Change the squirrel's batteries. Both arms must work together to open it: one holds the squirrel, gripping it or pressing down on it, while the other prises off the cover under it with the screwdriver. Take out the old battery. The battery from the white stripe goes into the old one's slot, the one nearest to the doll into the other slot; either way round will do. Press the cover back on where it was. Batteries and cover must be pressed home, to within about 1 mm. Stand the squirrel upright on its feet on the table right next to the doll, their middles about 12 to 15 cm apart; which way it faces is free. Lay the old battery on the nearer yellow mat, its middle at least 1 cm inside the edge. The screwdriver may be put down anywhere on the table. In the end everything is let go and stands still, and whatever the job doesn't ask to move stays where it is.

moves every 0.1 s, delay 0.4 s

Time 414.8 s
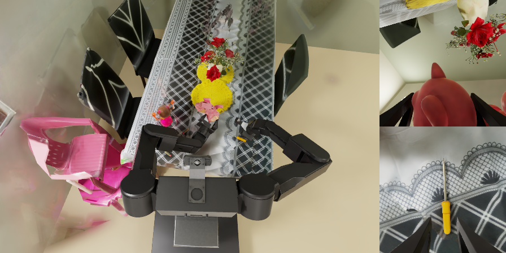C562 R567797398466592519550500587030e627721335 L528783423551493586419464545066e448740374

R454436513502497493500
R454439514501498494500
R450446517501498494500e460463541
R449452520501499494500e455457541
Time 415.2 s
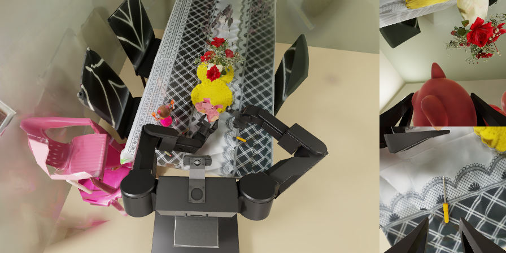C562 R556774402481597516552496586037e623716343 L528783423551493586419464545066e448740374

R454462525501500494500
R453472526500500497500
R463493522e459477522
R473503521e467480515
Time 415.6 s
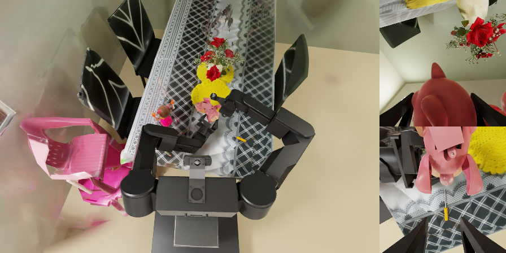C562 R538753409491598515550491586038e609707358 L528783423551493586419464545066e448740374

R491508514
R500512508
R501509503
R500509501e496484500
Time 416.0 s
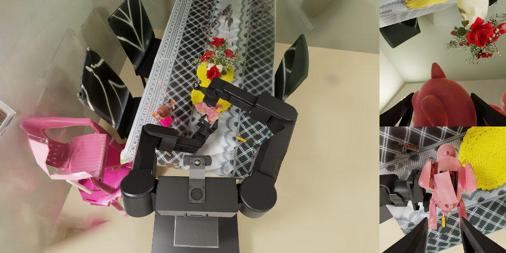C562 R520746417495599515548489587038e592697370 L528783423551493586419464545066e448740374

R500506500e496482500
R504497502
R500491503
R500494502
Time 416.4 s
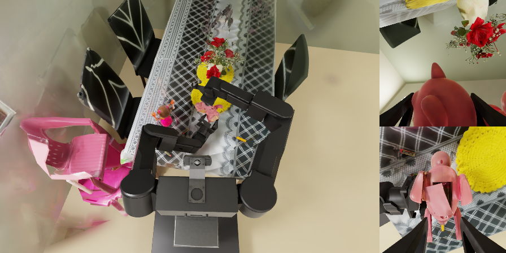C562 R519750420494599515550490586038e589695372 L528783423551493586419464545066e448740374

R500494502
R500494502
R500495501
R500496501
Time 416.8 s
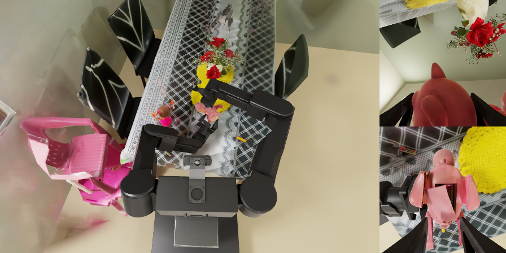C562 R519753420496599514549490587038e588692372 L528783423551493586419464545066e448740374

hold
hold
hold
R500499499502498500500
R500500499504495500500
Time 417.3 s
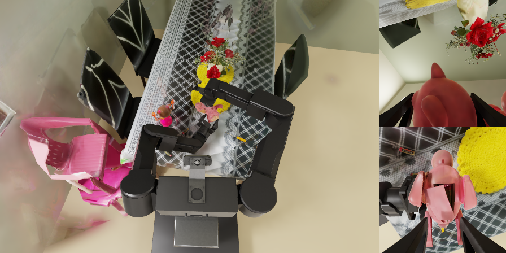C562 R519751420496599515549489586038e588691372 L528783423551493586419464545066e448740374

R501501498505493499500e501485498
R501502495505493498500e500481497
R504503493505493496500
R502507492504492497500
R503509492503492497500
R503508493504493498500e502492498
R503508493504493498500e502491498
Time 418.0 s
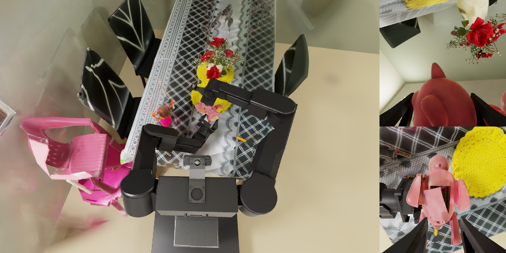C562 R519750422495597523544482588038e588687371 L528783423551493586419464545066e448740374

R505505493504492496500
R503505494504493497500
R503507493504493497500
R502507492504493498500
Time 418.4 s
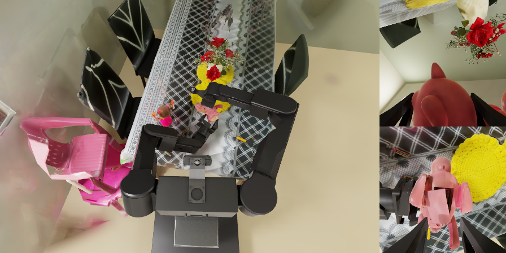C562 R518751421494596528535475590038e588685371 L528783423551493586419464545066e448740374

R502506493504493498500
R502511496502495498500
R501516499500497498500
R502515498
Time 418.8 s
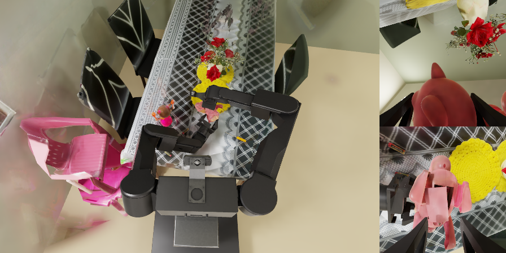C562 R519751420494594535527468591038e589684370 L528783423551493586419464545066e448740374

R503512498
R502510498
R502509498
R502509499
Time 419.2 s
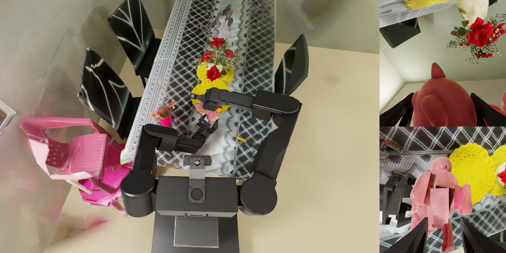C562 R519752420493592538522464591038e589684370 L528783423551493586419464545066e448740374

R501507499
R500504500
hold
hold
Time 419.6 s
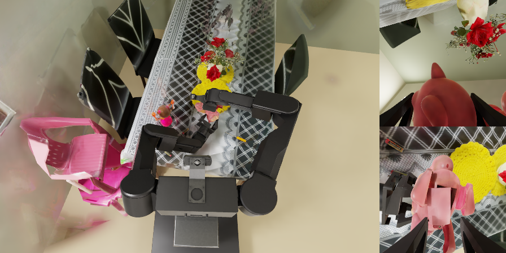C562 R519754420494592538521464591038e589684370 L528783423551493586419464545066e448740374

hold
hold
hold
hold
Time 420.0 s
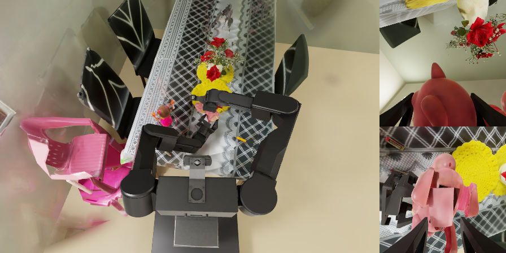C562 R519755420494593537521465591038e589685370 L528783423551493586419464545066e448740374

R500503500501500500505
R500505499502500500505
R499508498
R498508498
R498507499
R498506500
R500503501
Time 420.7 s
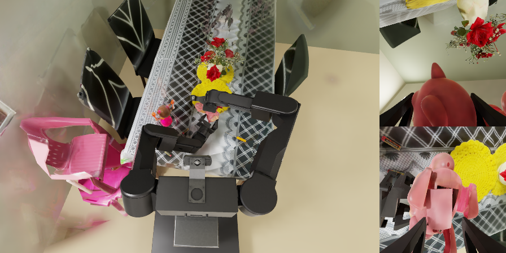C562 R520756421495592539521463590042e589686371 L528783423551493586419464545066e448740374

hold
hold
hold
R500499500500500500495
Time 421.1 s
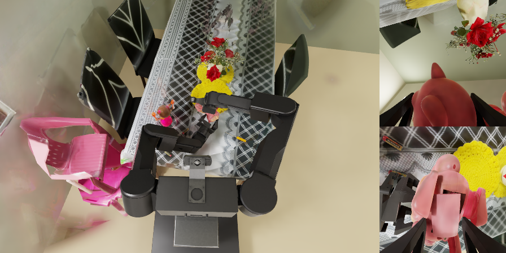C562 R519759420494592539520463591042e588687371 L528783423551493586419464545066e448740374

R500499500500500500495
R500499500500500500492
R501499500500500500492
R501499501500500500492
R501499501500501500492
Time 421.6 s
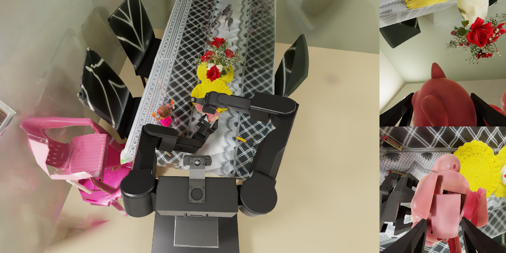C562 R519759421494592539520463591039e588687371 L528783423551493586419464545066e448740374

R501499501500501500495
R500499501500500500495
R501499501500500500506
R501500500
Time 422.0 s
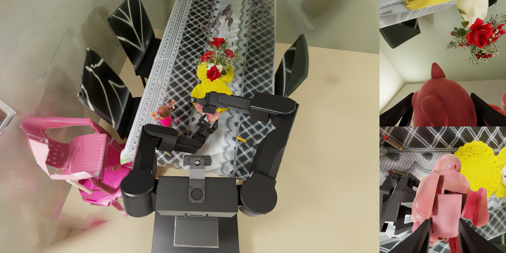C562 R519759420494592538520463591032e588687371 L528783423551494586419464545066e448740374

hold
hold
R501499500
R500498500
R500498499
R500497499
R500497499
R499497499
R500497499
R499497499
R499497499
R500497499
R500498499
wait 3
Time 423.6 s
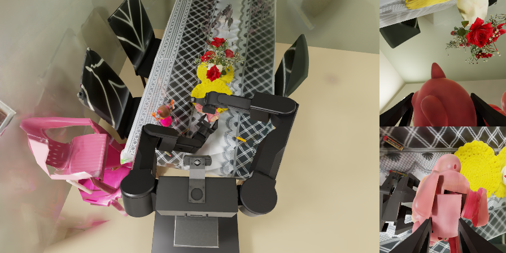C562 R519759420494592538520464591031e588687371 L528783423551493586418464545066e448740374

R499502498500500500506
R498503497
R498503497
R499502498
hold
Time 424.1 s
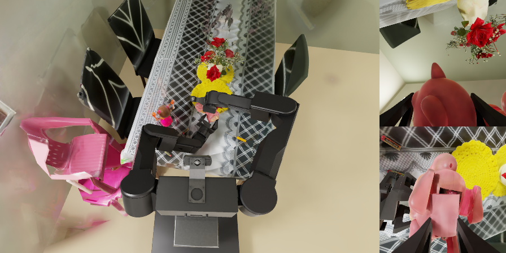C562 R519758421495592539521463590028e588686371 L528783423551494586419464545066e448740374

hold
R500495500
R500488500
R500480502
R500471503
R516467497
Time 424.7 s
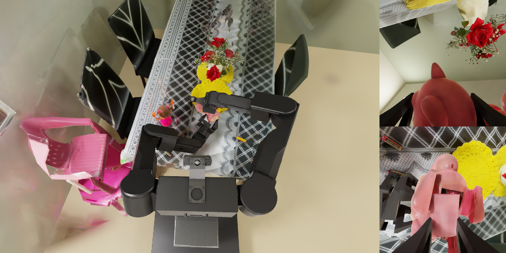C562 R519758420495592539520463591028e588686371 L528783423551494586419464545066e448740374

R533468489
R554482480
R559494475e558504462
R561511474499499500500e555514461
